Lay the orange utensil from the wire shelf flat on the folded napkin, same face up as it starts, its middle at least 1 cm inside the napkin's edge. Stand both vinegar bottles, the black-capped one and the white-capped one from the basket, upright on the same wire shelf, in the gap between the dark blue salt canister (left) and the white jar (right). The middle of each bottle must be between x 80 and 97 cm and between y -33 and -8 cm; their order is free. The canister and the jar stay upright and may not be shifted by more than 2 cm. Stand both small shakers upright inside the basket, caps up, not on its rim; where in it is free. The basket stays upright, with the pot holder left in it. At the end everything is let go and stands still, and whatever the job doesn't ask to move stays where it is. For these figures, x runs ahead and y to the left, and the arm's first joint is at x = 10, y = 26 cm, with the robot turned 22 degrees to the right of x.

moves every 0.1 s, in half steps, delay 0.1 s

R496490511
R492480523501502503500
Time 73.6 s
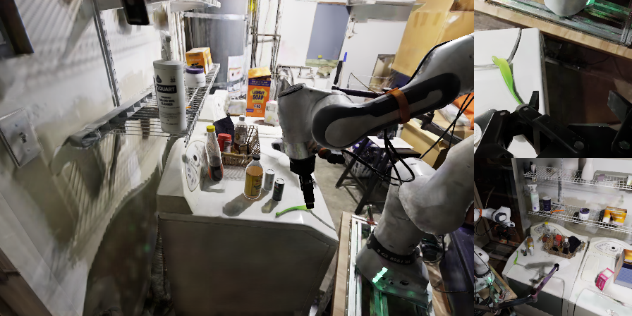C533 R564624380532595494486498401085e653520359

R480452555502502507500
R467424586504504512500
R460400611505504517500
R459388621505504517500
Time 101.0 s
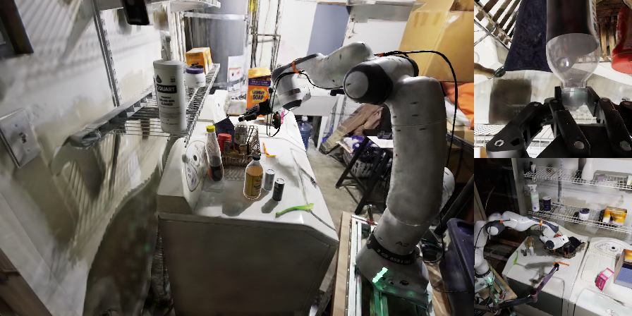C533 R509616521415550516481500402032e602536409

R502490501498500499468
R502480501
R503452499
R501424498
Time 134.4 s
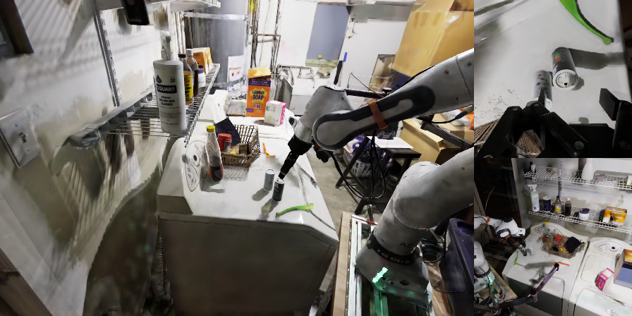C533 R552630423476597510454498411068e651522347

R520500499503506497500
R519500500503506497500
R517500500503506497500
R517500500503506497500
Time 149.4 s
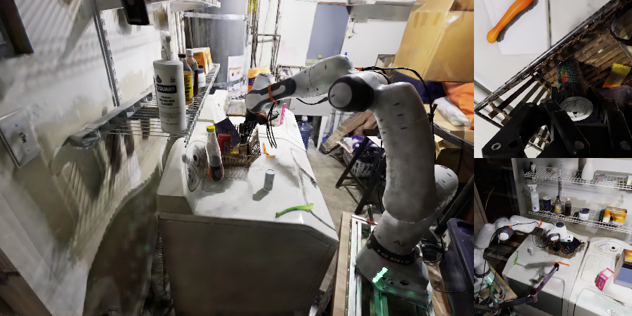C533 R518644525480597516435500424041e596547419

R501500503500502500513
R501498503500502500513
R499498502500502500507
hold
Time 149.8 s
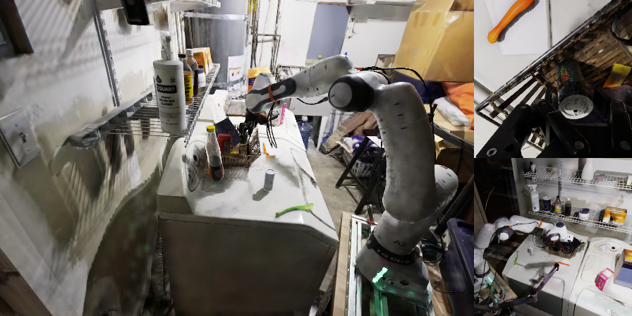C533 R518643525480597517435500424054e596547419

hold
R500490500
R499480502
R500450500
R501424498
R511424470
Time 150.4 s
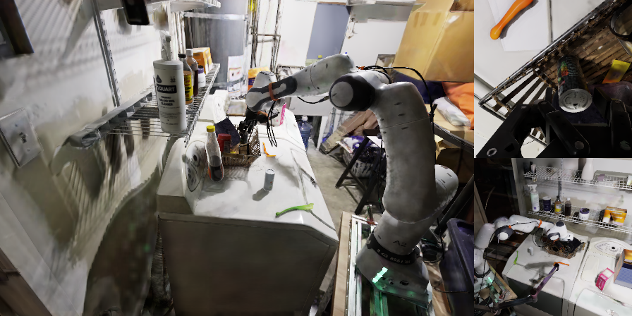C533 R518639525479596518435500424054e597545418

R522434444495500496500
R522460444495500496500
R533486427495500496511
R539502414495500496511
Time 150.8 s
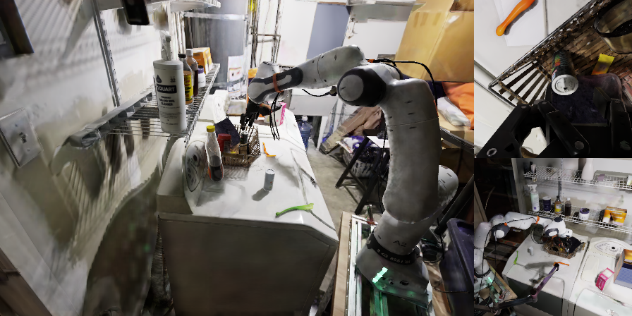C533 R519630521479596518435500424055e600540414

R544510401497500497508
R535508421
R536504417
R537500414
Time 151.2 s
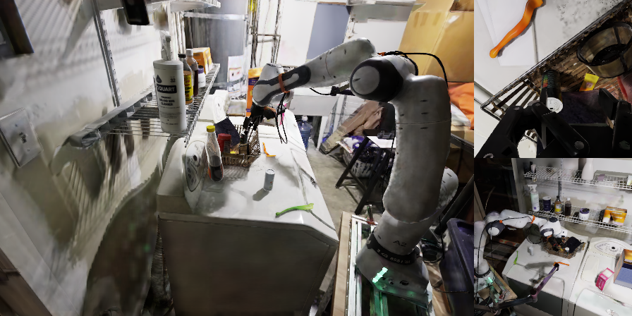C533 R524631510480597516436499423065e604534407

R538500405
R530498423
R531496420502502501505
R534494417502500501505
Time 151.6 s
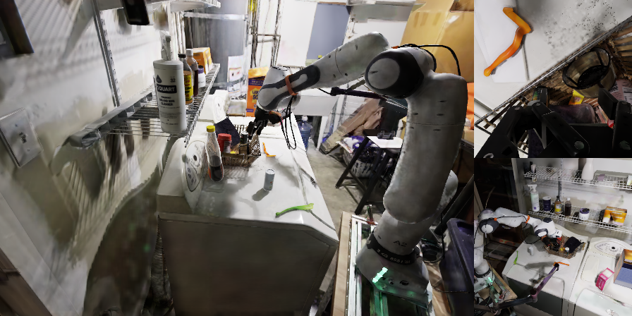C533 R528632499480597515436499423065e608528400

R536494407
R528492427
R528490423
R529490419
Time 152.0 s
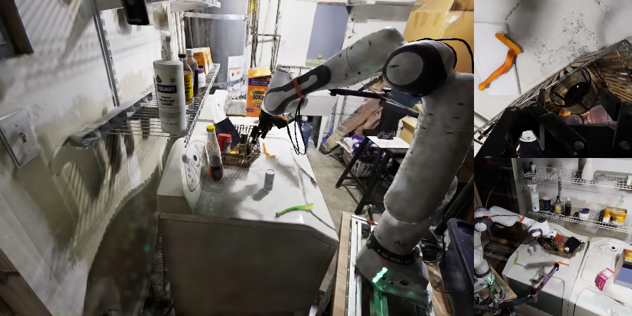C533 R533632488480597515437500422070e613523392

R532492410
R526492428
R525490424501500503500
R526490420
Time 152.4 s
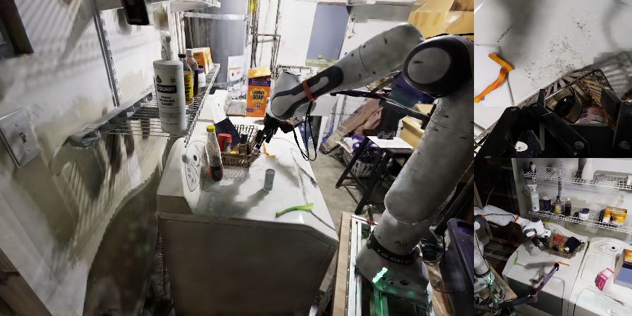C533 R537631476481597515437500422070e619520382

R526490409
R519490428
R518490426
R516490421
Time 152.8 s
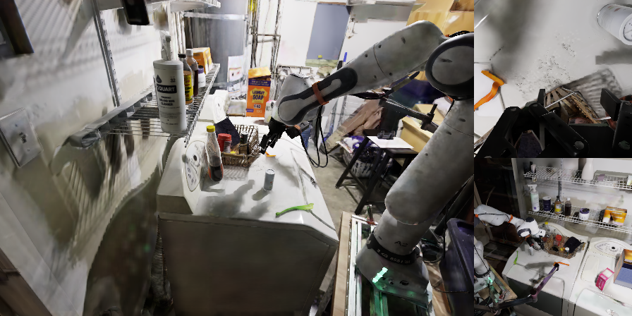C533 R540631466481597515438500421070e623518375

R517492411501500503500
R510492429
R510492431
R508492437
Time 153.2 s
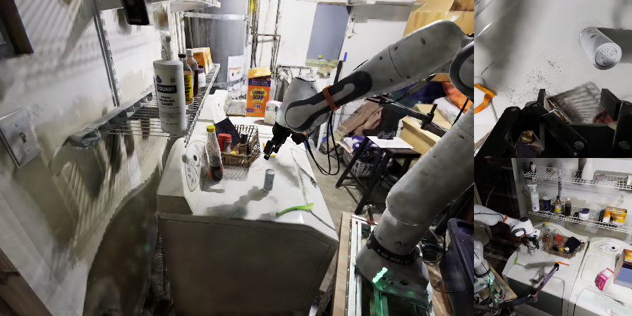C533 R543631454481597514439500421070e628517367

R505494438
R501492443
R500492451
R498490463502500505500
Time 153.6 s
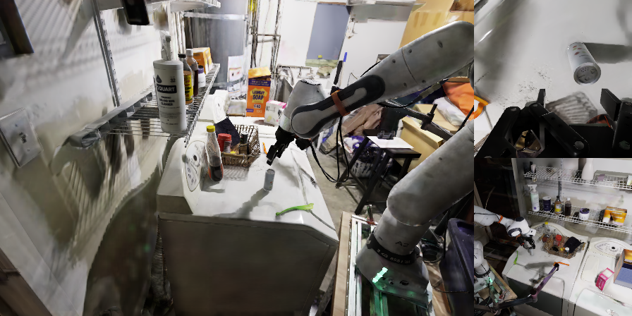C533 R545632445481597515439500421070e633517361

R497490471
R496490475
R494492476
R492492476
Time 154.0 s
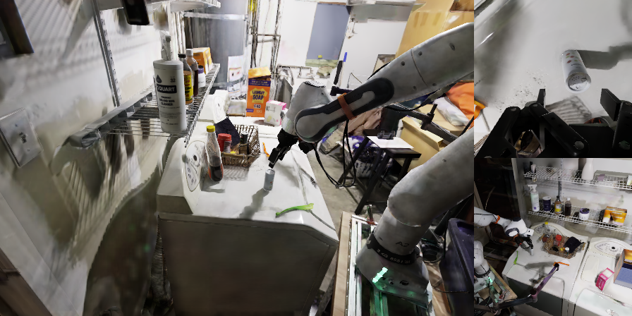C533 R546632441481597515440500420070e636518358

R491492478
R490492480
R488490485
R488490492
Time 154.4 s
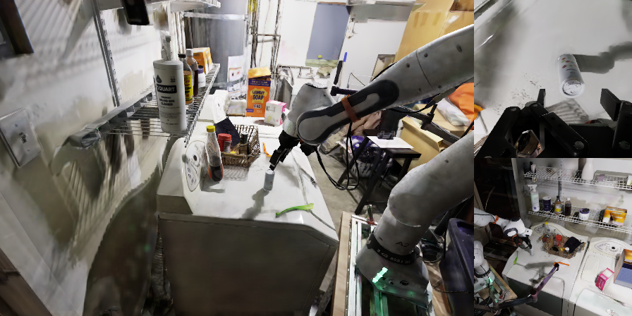C533 R547632438481597515440500420070e637518356

R487490495
R487490495
R486492497
R486492497
R488492498
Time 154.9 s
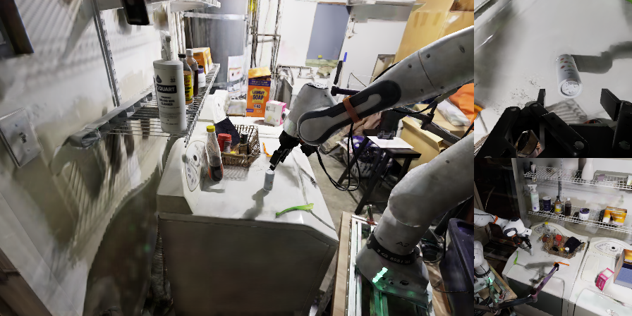C533 R546632438480597515439500420070e638518355

R492494499
R496496501
R497496503
R499498504
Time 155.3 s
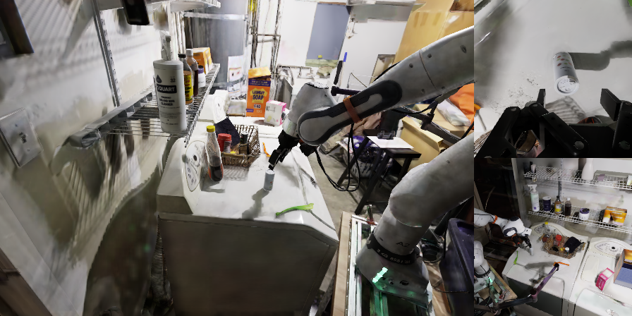C533 R545631437479597516439500421070e638518355

hold
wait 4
R497512503
R495526507
R492552512
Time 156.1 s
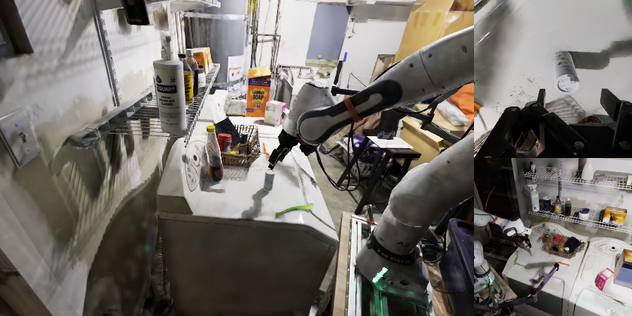C533 R545631438479596516439499421070e638518356

R488576515
R488588515
R489590513
R492570510
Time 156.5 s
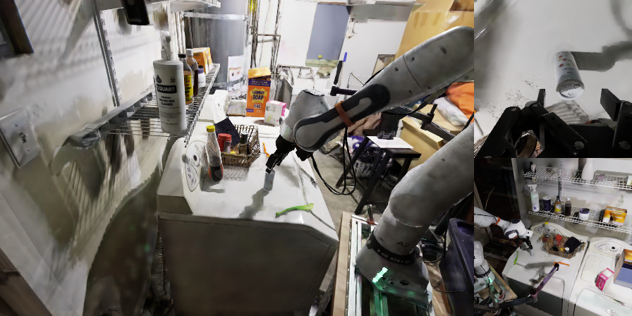C533 R543638439478596516439499421070e633517361

R495550507
R500528506
R501514504
R501508504503498497491
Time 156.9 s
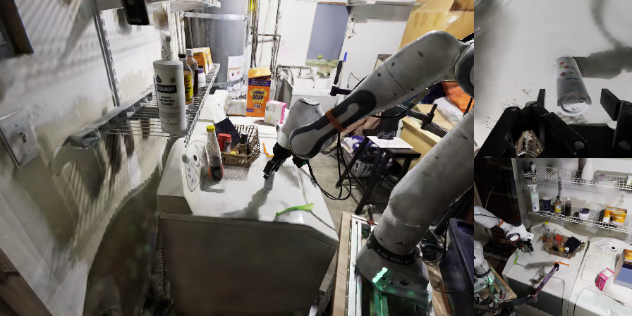C533 R542645440478597515439498421070e628517367

R501506504503498497491
R501508504503498497489
R502508505
R502508505501500498460
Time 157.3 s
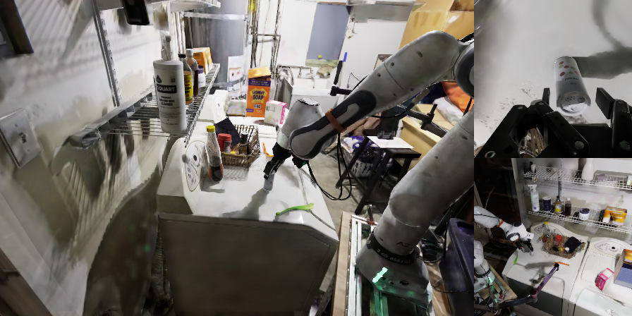C533 R542645440479596515439499421056e628517367

R504506506501500498460
R502504505500500500460
R501502503500500500460
R499500502500500500460
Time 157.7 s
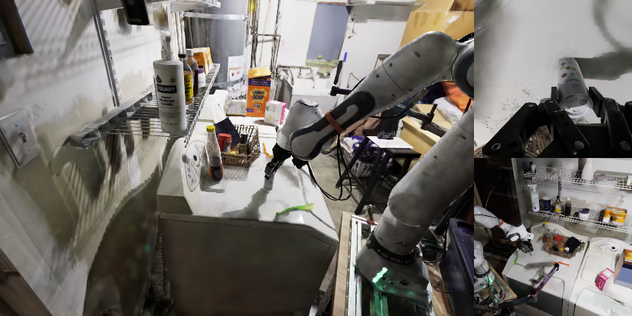C533 R543646441479597516439500421041e627517367

R499500502500500500460
R499492502500500500460
R499482502
R500454500
R500426500
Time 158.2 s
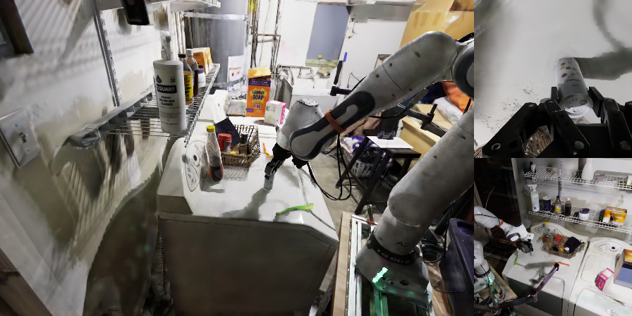C533 R542645441479596516439500421041e627517367

R503388497
R507358492
R510362489
R514378486
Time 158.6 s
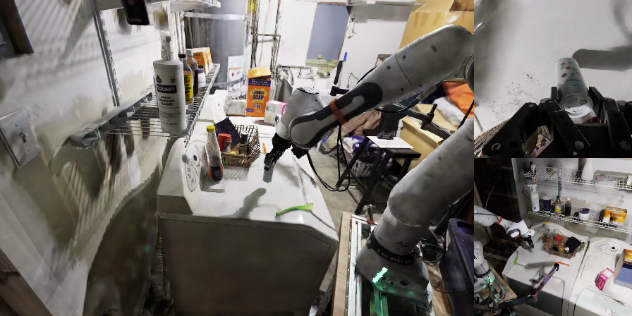C533 R541634442479596516439500421041e631517362

R514420484
R514456484
R512478485
R511488487
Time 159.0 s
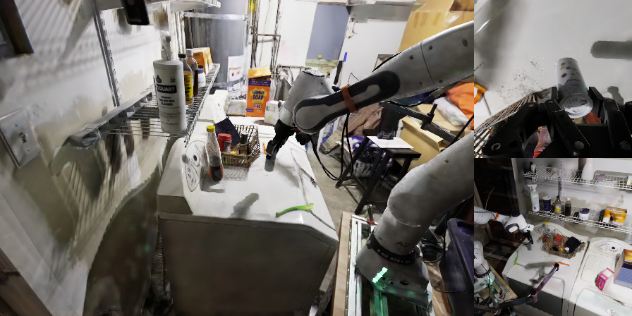C533 R541623442479596518439501421041e637518356

R511488487
R509488486
R507486487
R502486488
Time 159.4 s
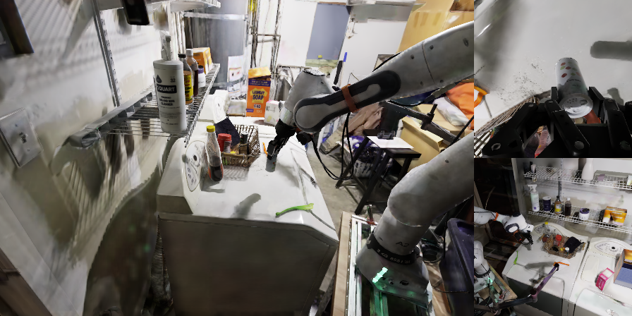C533 R542623442480597517439501421041e637518355

R499490491
R496494492
R496500494
R497504497
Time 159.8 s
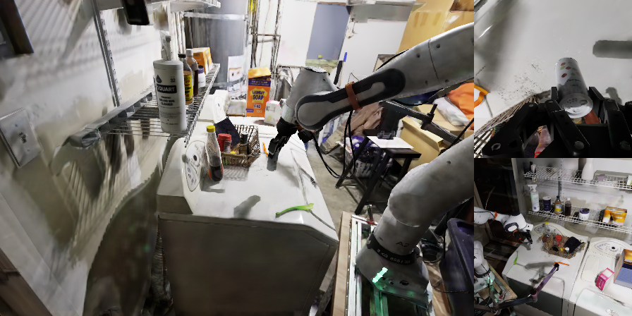C533 R543620441479597516439500421041e639518354

R498504499
R500504500
R500504500
R500504500
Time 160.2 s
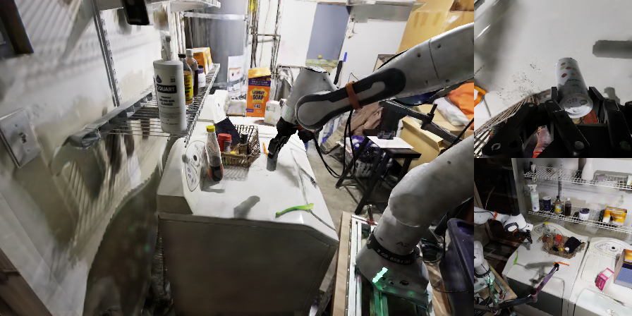C533 R543620441479596516439500421041e639518354

R500504500
R500504500
R500504500
R500504500
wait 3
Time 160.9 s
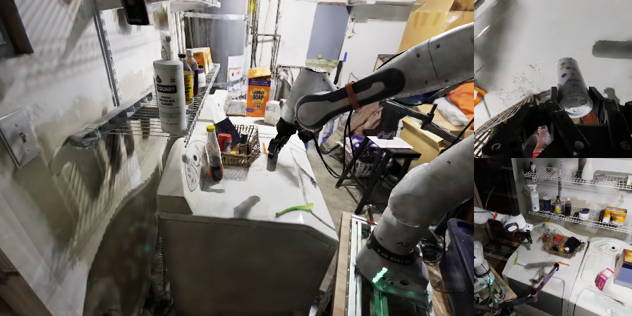C533 R543621441479597515439500421041e639518354

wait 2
R499488508500502500490
R498474516500504500490
R497440537500510500490
R494406557500514500490
R495376575501520498490
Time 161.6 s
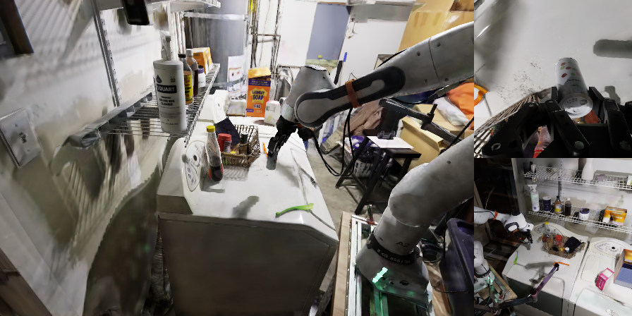C533 R542618442479597515438499421041e639518355

R495360585501524498490
R492366593501526496490
R490378598501528496490
R482410604500530494490
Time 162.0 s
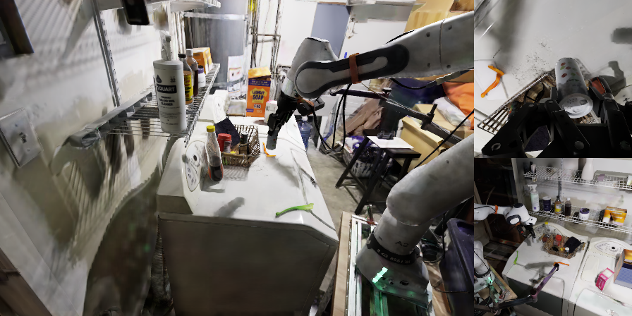C533 R541596453478596518431498428041e637518356

R474438608500530494490
R473464592498526493490
R466488594498526493490
R461502597500528494490
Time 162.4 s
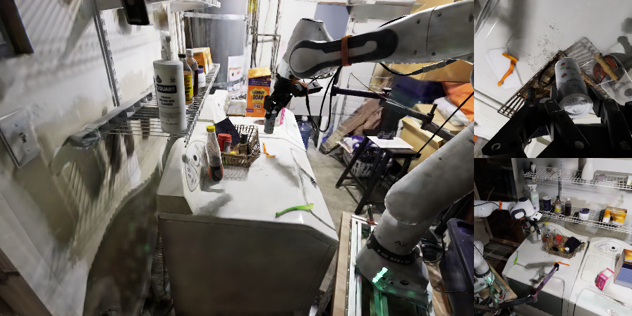C533 R538589464480596519424497435041e632517362

R461506592500526494490
R456514593500528494490
R453520596502528494490
R452526599502530494490
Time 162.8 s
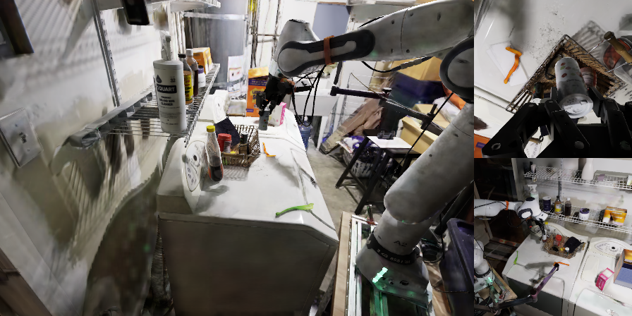C533 R532592476484597520417498445041e624518373

R461518579501522496490
R460524581503522497490
R461528584503524497490
R457534591503526497490
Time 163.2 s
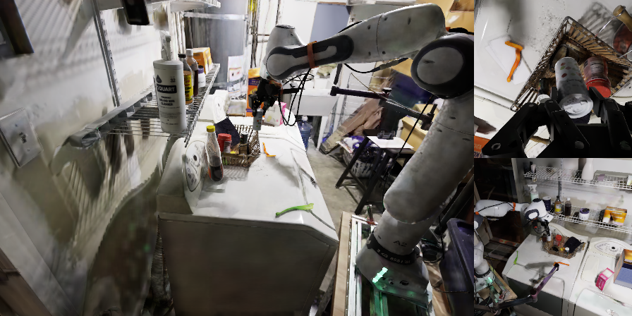C533 R528597485487597521412499453041e617520383

R464524576504520499490
R463532578504520499490
R462536582504522499490
R459544590504524499490
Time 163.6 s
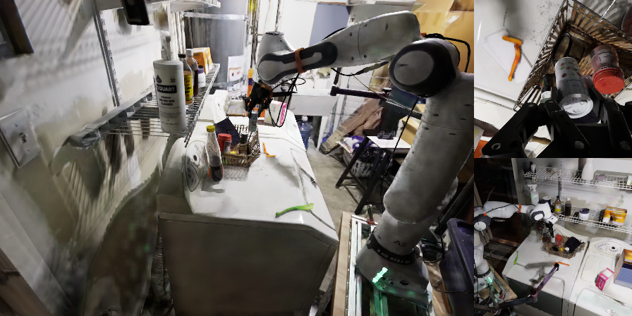C533 R524602492489597521409499459041e612523391

R466534577506518500490
R466542577506518500490
R466548577506518500490
R466550577506520500490
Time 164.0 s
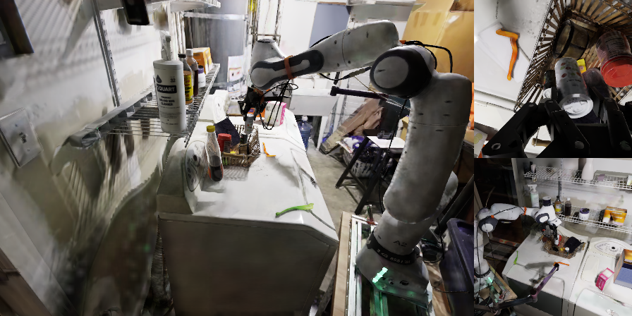C533 R520609500491597522406499466041e607528399

R467564573506518502490
R469574568506516500490
R474560554508512501490
R479564541508510501490
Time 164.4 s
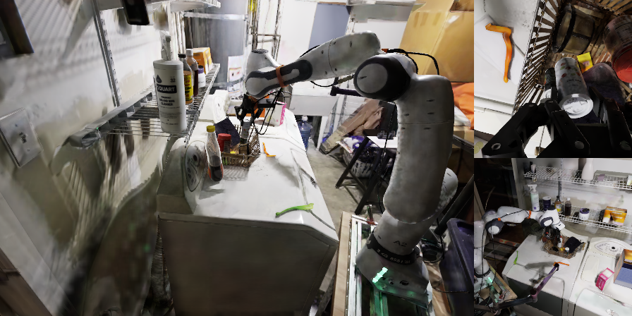C533 R517620507493597522404499472041e602533406

R482566532508508501490
R487550525506506500490
R493552521506506500490
R496548518506506500490
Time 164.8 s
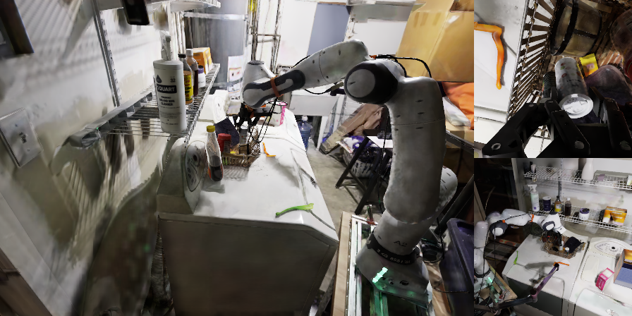C533 R515630509493597522404499474041e599537409

R496546516508504501490
R497540514508504501490
R499534510508504501490
R499528510506504500490
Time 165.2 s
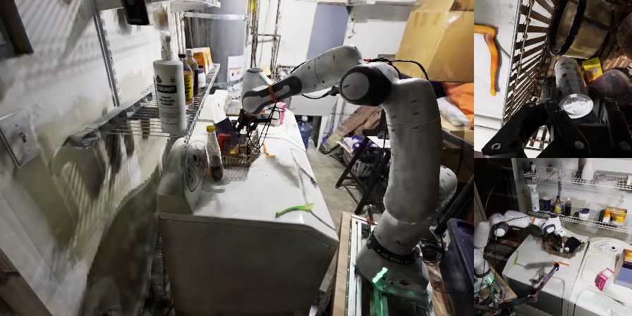C533 R515638510493597522404499474041e597540412

R501522509506504500490
R500520511506504500490
R500518511506504500490
R499514508506504500490
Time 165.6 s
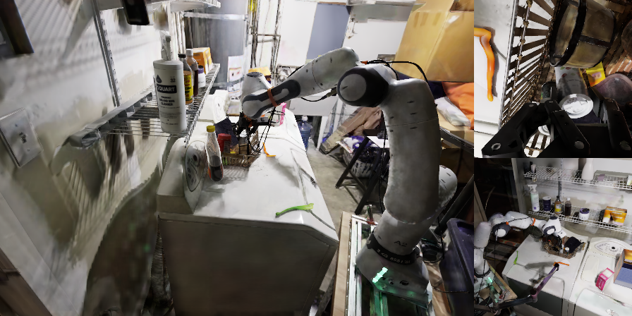C533 R515641510493597522404499474041e597541412

R499514508508504501490
R499514508508504501490
R501510509508504501490
R501506509506506500490
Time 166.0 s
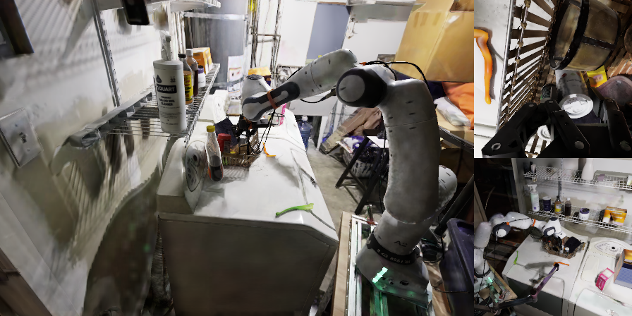C533 R515643510493597522404499473041e596542413

R501500509506506500490
R501498509507504498490
R501498509507504498490
R501498509506504500490
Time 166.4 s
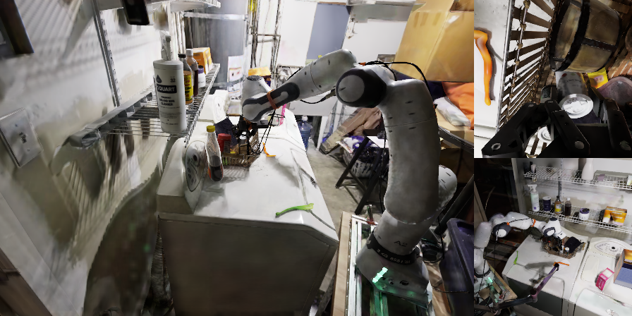C533 R515644511493597523403499474041e596542413

R500500506504504499490
R501500504
hold
hold
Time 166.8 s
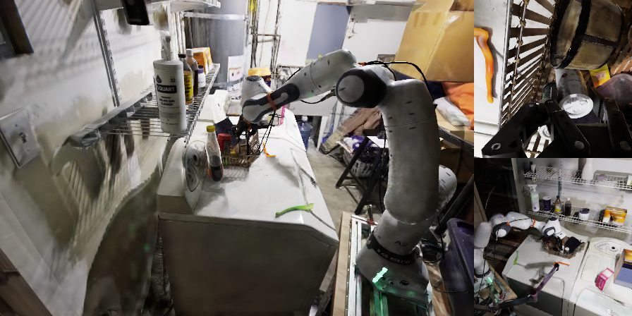C533 R515644511494597525403500476041e596542413

hold
hold
R500500500500500500514
R498500499500500500512
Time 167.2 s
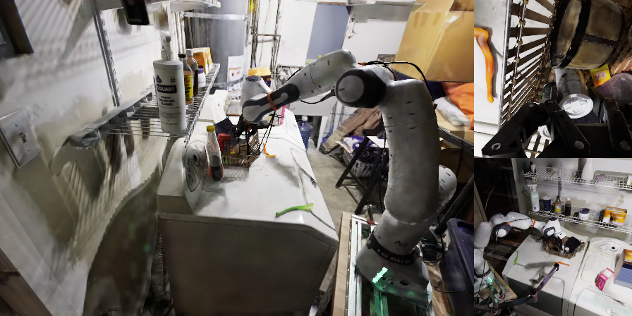C533 R515644512494597525403500476041e596542413

R498500499500500500512
R500500500500500500506
hold
hold
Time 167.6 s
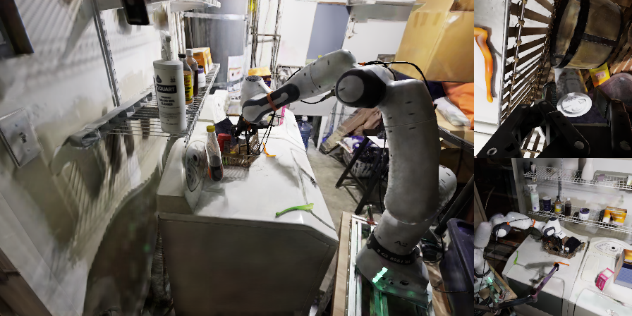C533 R515643512494597525403500476053e596541413

R500484500
R500466500
R501424498
R504388495
R512360485498500499515
R516348474496498499515
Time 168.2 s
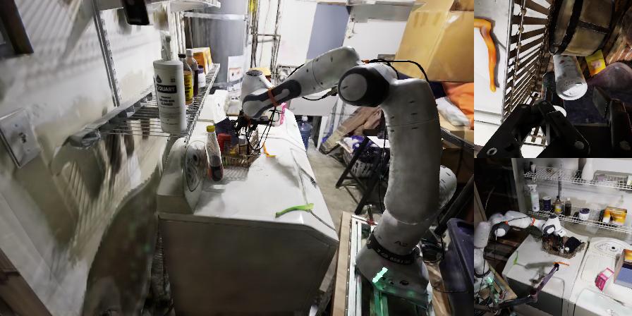C533 R514635513493596527403499476055e597539411

R518350466494498498524
R521356461492496497515
R515388463490496499517
R511416468490494499510
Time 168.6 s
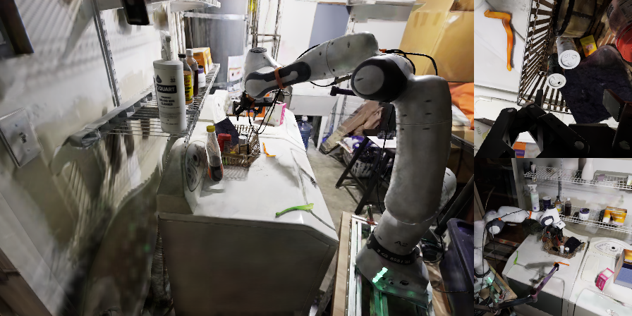C533 R517613511494595529402500478078e601533405

R505454474490494499500
R501480479490494499500
R498496482490494499500
R497498484490494499500
